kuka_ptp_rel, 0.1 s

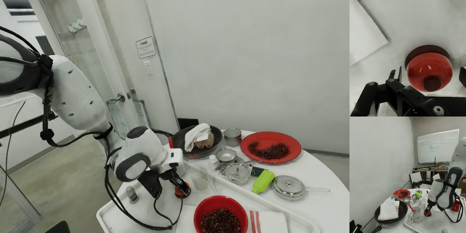R joints 10 41 -4 -127 18 184 -5, 585 23 28, 28 -2 -96, 9 100 0, 80. Camera 297 -453 578, 55 74 -38, 72 -65 -24

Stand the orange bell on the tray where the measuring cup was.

PTP_REL {A1 -0.04, A2 -0.03, A3 0.05, A4 -0.02, A5 0.07, A6 -0.08, A7 -0.08}
